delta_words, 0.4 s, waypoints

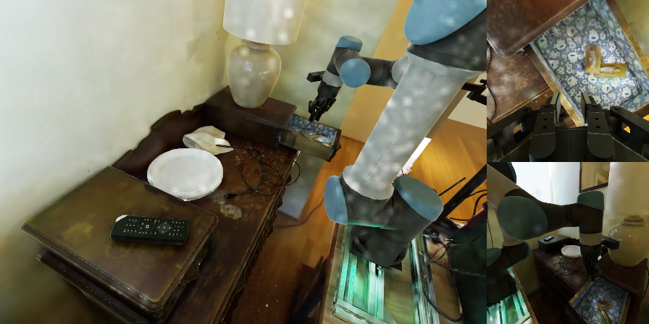R 348 448 851, -6 99 8, 84 0 55, 26. Camera 609, 8 64 76, 99 -12 0

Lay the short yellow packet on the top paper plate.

R right 36 down 5 near 4 cw 3 close 1
